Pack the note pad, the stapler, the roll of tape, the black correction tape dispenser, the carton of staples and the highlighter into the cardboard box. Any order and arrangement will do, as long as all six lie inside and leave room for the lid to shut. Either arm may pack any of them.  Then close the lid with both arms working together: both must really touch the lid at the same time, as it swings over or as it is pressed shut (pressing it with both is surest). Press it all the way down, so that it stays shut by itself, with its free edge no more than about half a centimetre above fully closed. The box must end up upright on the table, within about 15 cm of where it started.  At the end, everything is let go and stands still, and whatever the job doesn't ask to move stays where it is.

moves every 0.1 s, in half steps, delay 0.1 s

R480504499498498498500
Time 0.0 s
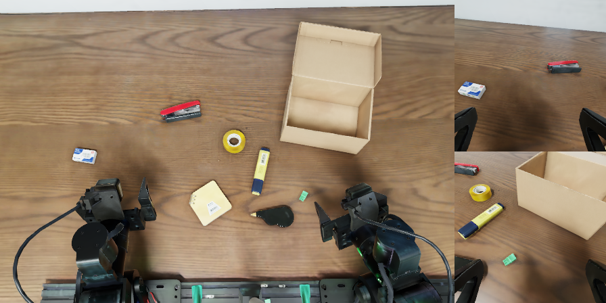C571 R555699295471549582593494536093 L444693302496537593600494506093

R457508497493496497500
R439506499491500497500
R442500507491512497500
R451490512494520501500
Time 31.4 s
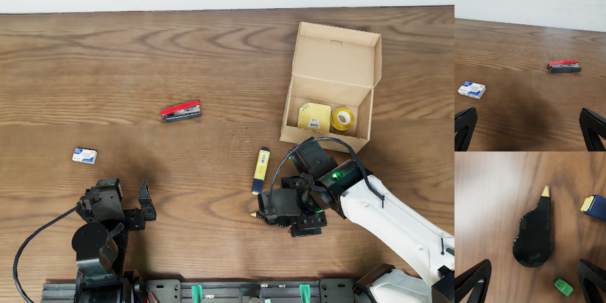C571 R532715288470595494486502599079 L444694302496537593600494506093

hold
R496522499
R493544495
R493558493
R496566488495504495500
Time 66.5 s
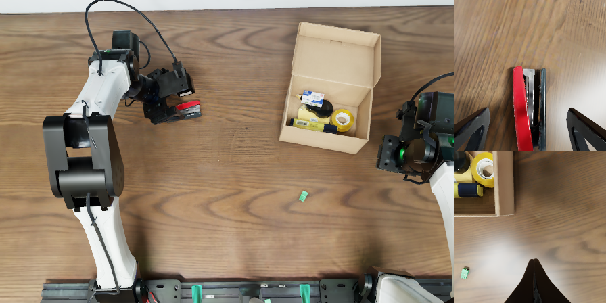C571 R584694314506595530598501480000 L470716356553584509520498402070

L500496502
hold
hold
L513524492498496502500
L528548484494494503500
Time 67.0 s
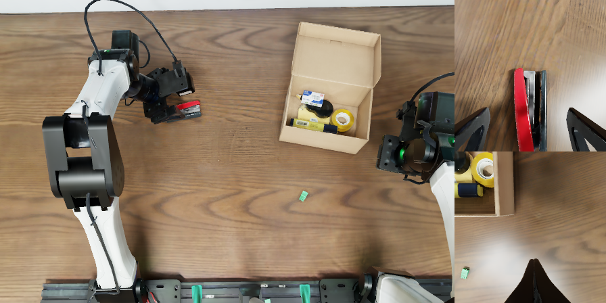C571 R584694314506595530598501480000 L470715357554583511520500402070

L527554467488492502500
L528556469486494502500
L523556480488494504500
L516546483490496504500
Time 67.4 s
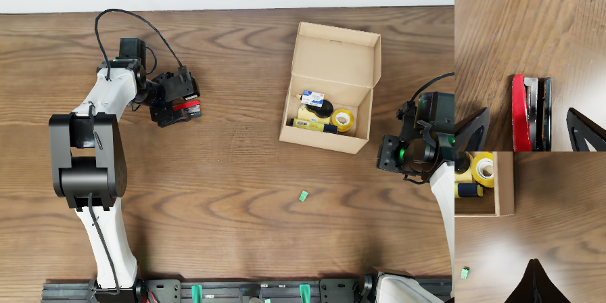C571 R584694314506595530598501480000 L473721357554583514522502403070

L510542474486496504500
L506536473486498504500
L505530477488498504500
L505528477488498504460
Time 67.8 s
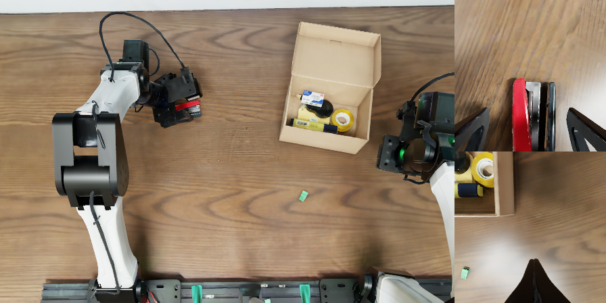C571 R584694314506595530598501480000 L474723357554583514523502403070

L505530477488498504460
L505524481490498504470
L502520486492500503488
L501520484492500503492
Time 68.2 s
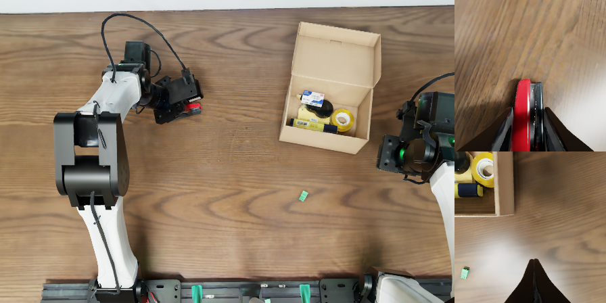C571 R584694314506595530598501480000 L474723356554583513524500403028

L500520486492500503493
L500520486492500503493
L500520486492500503493
L500520486492500503490
L500520486492500503490
L504486497499500504490
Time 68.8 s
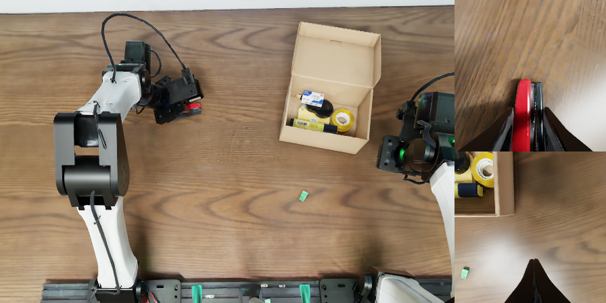C571 R584694314506595530598501480000 L474724356554583513524500403027

L505452509503500504490
L526422510504498499490
L545392515507494493490
L572364523512490484490
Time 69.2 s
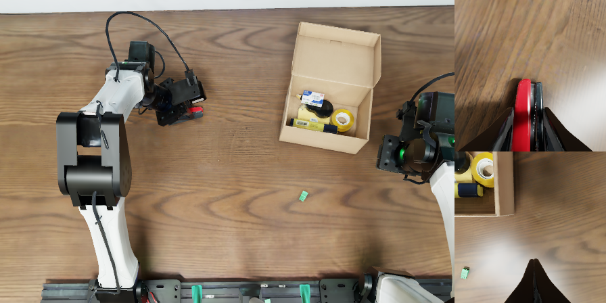C571 R584694314506595530598501480000 L476723353553585508524494403027

L558368531516490483490
L570354532517486477490
L581352524511484470490
L566370520510488474490
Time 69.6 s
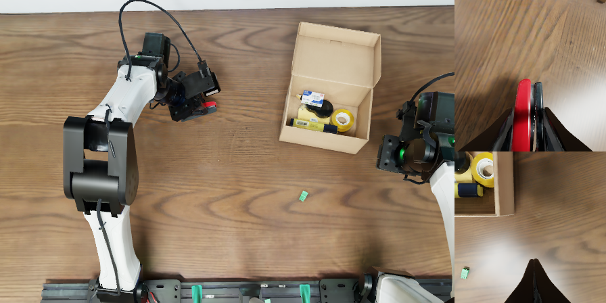C571 R584694314506595530598501480000 L486715353555583509529491405027

L578358518511486470490
L576356520512486472490
L560368521512490476490
L564364518514492475490
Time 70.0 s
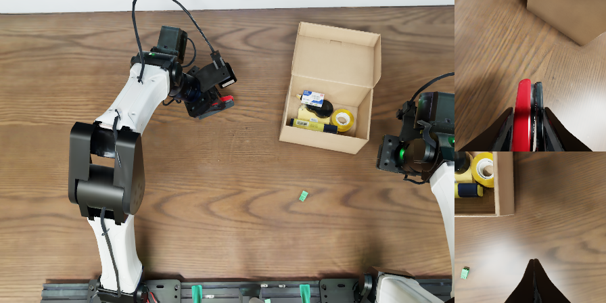C571 R584694314506595530598501480000 L497707353561579509534485407027

L541382518515494479490
L529394518515496481490
L517400520520500485490
L511406520520500487490
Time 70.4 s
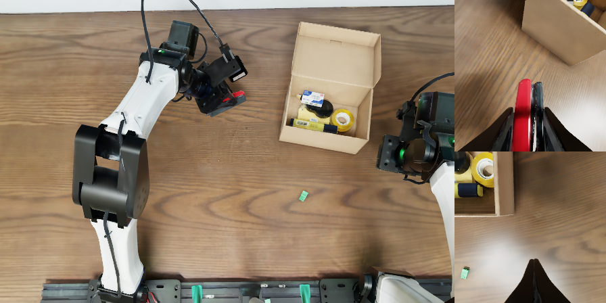C571 R584694314506595530598501480000 L502703353563577510537481409027

L509408519522502486490
L509408519522502486490
L508418515519502489490
L504444510513502492490
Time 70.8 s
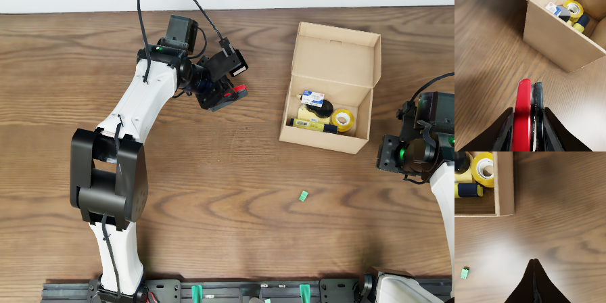C571 R584694314506595530598501480000 L503696355566574513537484408027

L499478504505500495490
L496504499
L498510498
L498512498
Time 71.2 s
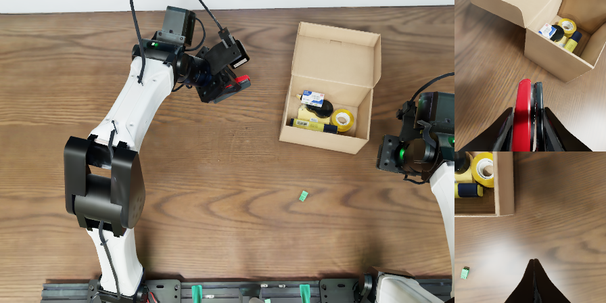C571 R584694314506595530598501480000 L504690356568571516535487407027

L498512498
L498510498
L497512496
L497512496
L497510496
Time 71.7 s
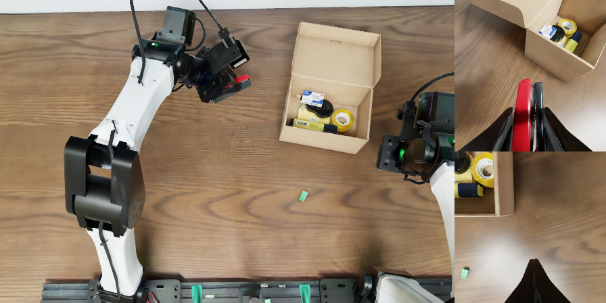C571 R584694314506595530598501480000 L504690356568571516535488407027

L498506498
hold
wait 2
R495492509502498500500 L518500499498498502490
R491484518 L538500498
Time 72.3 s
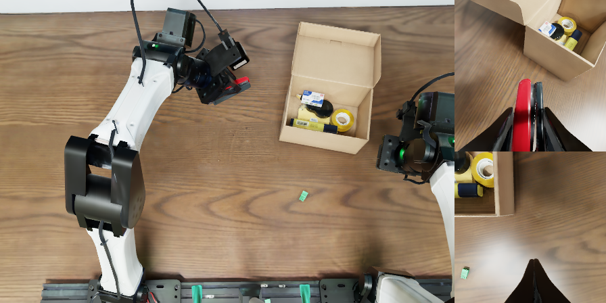C571 R584694314506595530598501480000 L504691355568571516536487407027

R492484515 L562504496494492503490
R491488509 L584510491493490505490
R494494503 L582514491489488506490
R494494503 L578514496489484506490
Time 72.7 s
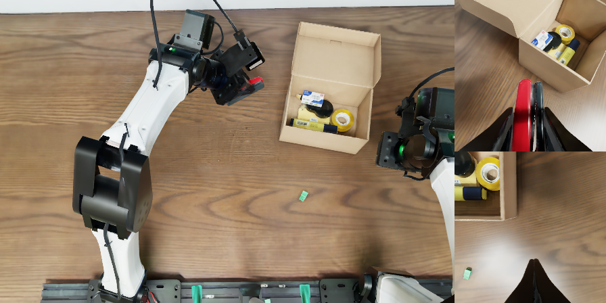C571 R584693315505595530598501481000 L514690354568572517538486408027

R496492503 L580510504489480508490
R496492503 L586508507491480507490
R496492503 L564508508493484505490
R496492503 L562508509493482505490
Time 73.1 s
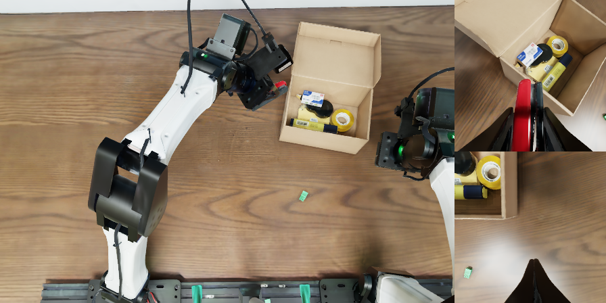C571 R583693315505595530598501481000 L526690351565574517543483412027

R496492503 L571506511493480507490
R498492500 L587506511493478507490
R498494500 L567510504495484507490
R500496500 L563516502493482507490
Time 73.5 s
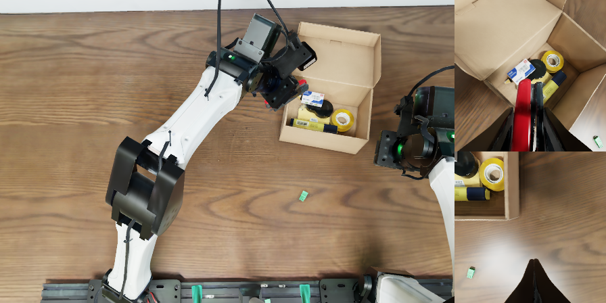C571 R583692315505595530598501480000 L538689351563575520550481415027

R498494500 L568518506493480507490
R498494500 L580516508493478507490
R498494500 L589530498493480507490
R498494498500500500500 L587542501495480507490
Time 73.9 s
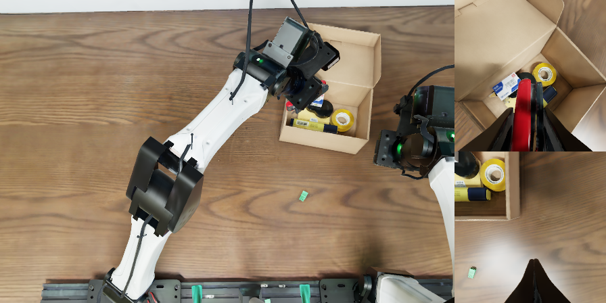C571 R582692315505595530598501480000 L549690350560577522556479420027

R498496498 L559544505495484507490
R496494501 L544552507497486507490
R494492501 L538556510499488506490
R492490503500500500500 L540562512501490504490
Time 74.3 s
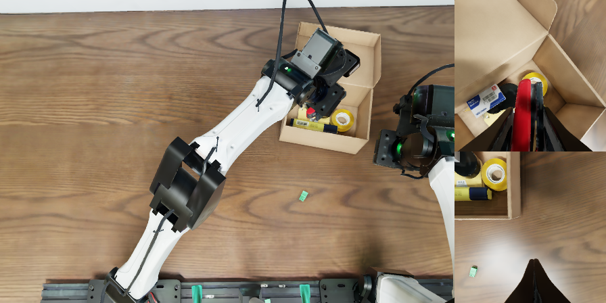C571 R582691315505595530598501480000 L559695349558578523561478424027

R492490503 L546568509501494504490
R492490503 L531582505499496506490
R492494503498502498500 L517592507499498508490
R496496503 L507572505499498508490
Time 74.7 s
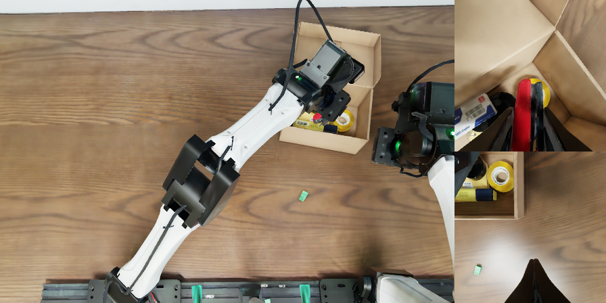C571 R580689316505595531598501480000 L564704350557578524563477426027

R496498503 L500570500497498509490
R494498503 L500568500497498509490
R492496503 L500560498497498509490
R492494503 L498554498497498509490
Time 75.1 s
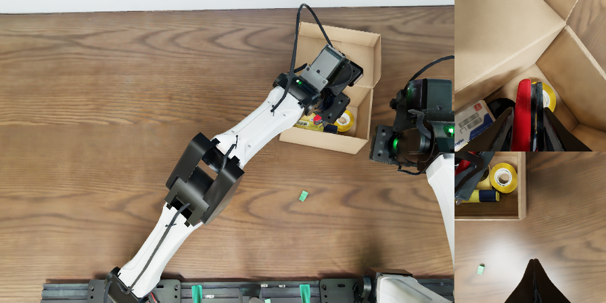C571 R579688316505595530598501480000 L565709351557578525563477426027

R492494503 L498548498497498509524
R493494505496500501500 L500544498499498508524
R493494505 L498542498499498508515
R491494505 L497544496497498509500
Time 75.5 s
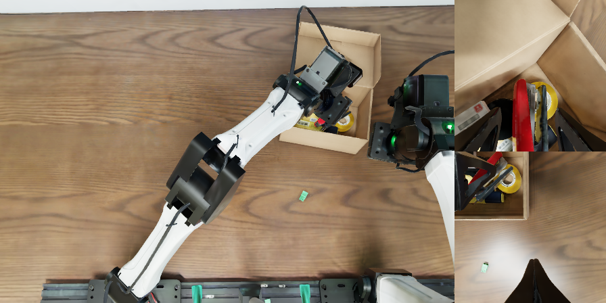C571 R578686317505595529598501480000 L565710351558578525563477426049

R490494504 L502512498499500506500
R492496503 L506472501502500502500
R493498505 L513426508507500495500
R493498505 L516392514513502490500
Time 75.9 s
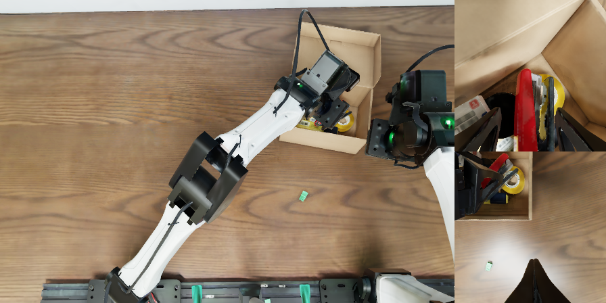C571 R576684318505595529598501480000 L564713351554581523564478427050

R492496503 L514380510513504490500
R494496503 L509382507511504490500
R492496503 L494376515512508486460
R493496505496502499500 L475380520513512482460
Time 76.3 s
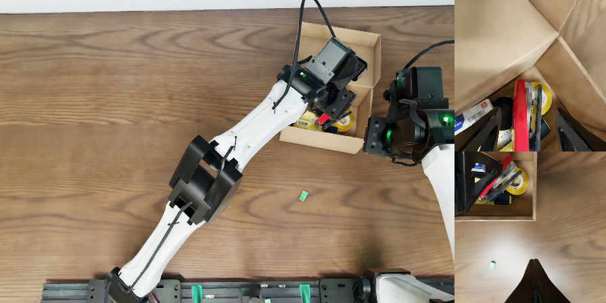C571 R575683318505595529598501480000 L565702351555580524564478426039

R494498503 L467384519513514482472
R495496505 L444382529519516477490
R494496503 L430386529522520472500
R493496505 L423396528524524470500
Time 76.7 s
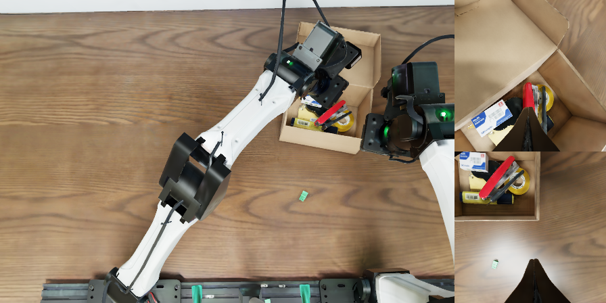C571 R573681319505596528598501480000 L559694355561575525559477423000

R495498505 L421414525526526470500
R495498505 L423430522526528470500
R495498505 L424438516526528472500
R496500503 L450440504521524479500
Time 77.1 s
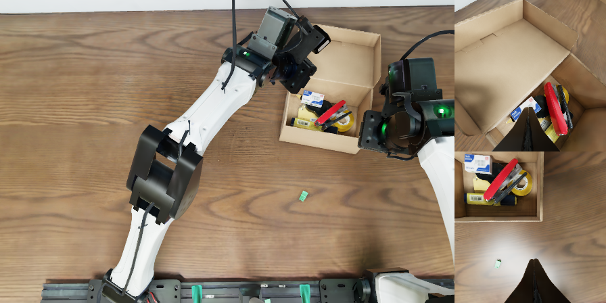C571 R572680319505596528598501480000 L546690363572564527551477417000

R496500503 L450436504523524476500
R494500503 L443430511528524473500
R495500505 L431430515532526469500
R496502503 L443432511525518476500
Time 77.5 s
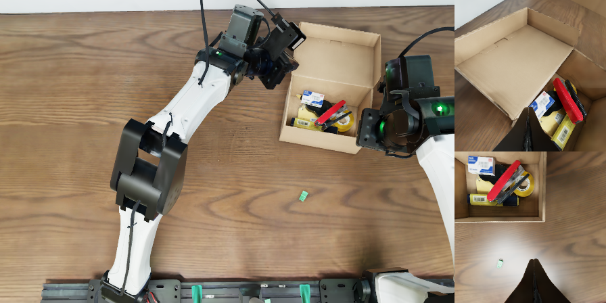C571 R571679320505596528598501480000 L537690367581554525542479412000

R498512498494500499500 L442440507523518478500
R499520494492500499500 L443444509527520476500
R499526492491500497500 L435446512528522473500
R499524492492500499500 L441452511521518479500
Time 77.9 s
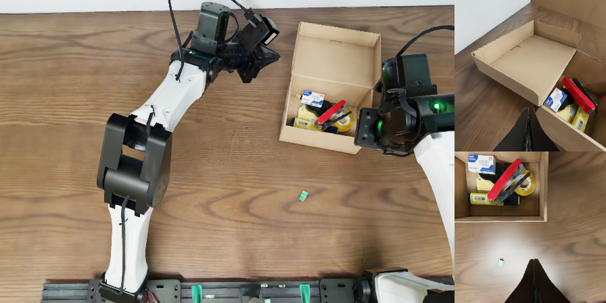C571 R570680320505596527598501480000 L527688372587542525535483408000

R499524492494500499500 L439456514521516480500
R497524494494500499500 L440458517525516480500
R497524494494500499500 L435462522527518480500
R497524496494500499500 L442478519520514483500
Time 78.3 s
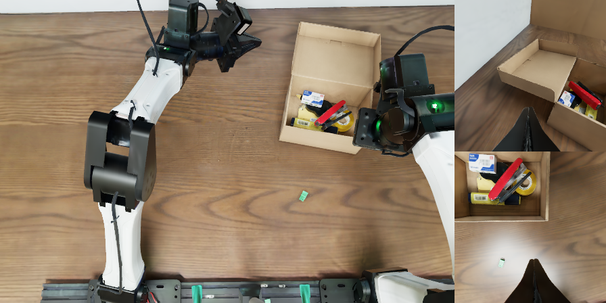C571 R569680320505596527598501480000 L516682377592530526530492405000

R497524496494500499500 L465512524516514485500
R498526498 L494534523516514485500
R498524498 L504550526512512486500
R498526498 L525554516504510489500
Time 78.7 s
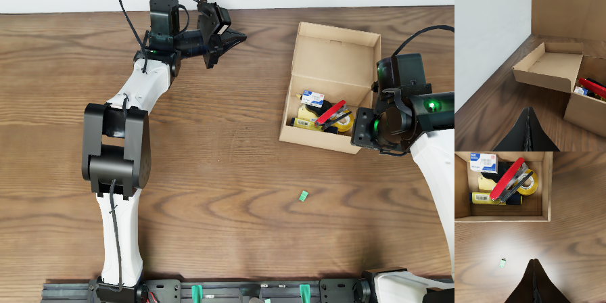C571 R569680320505596527598501480000 L510687383595520526526500404000

R496524499 L542544508499510492500
R498526498 L559532503501510496500
R499524496 L559516501503508495500
R500522498 L554522508504504497500
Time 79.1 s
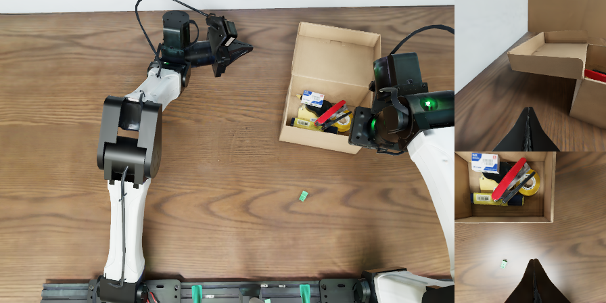C571 R568681321505596527598501480000 L516699384596517522523498403000

R498524498 L547534517
R498524498498500498500 L544544523
R498522498 L540540520
R499522494 L539528514
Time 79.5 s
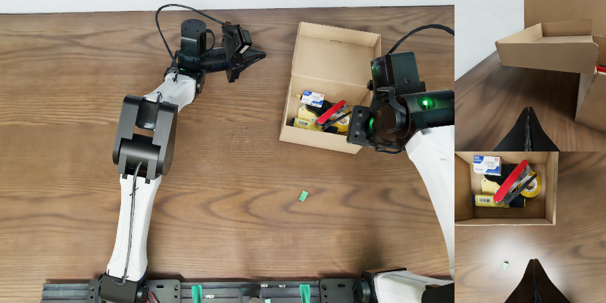C571 R567681322505596527598501480000 L524708385596517521521497402000

R499522492493500497500 L536512513
R501522494493500497500 L534502513506498497500
R501522494 L530500511506498499500
R501522496 L524502510
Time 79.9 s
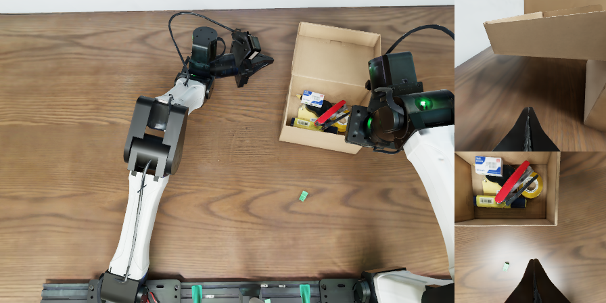C571 R567681322505596528598501480000 L529714385596517521522497402000

R501522496 L520498509
R501522496 L518496509
R501520496 L518494509506498497500
R501520496 L520494509506500497500
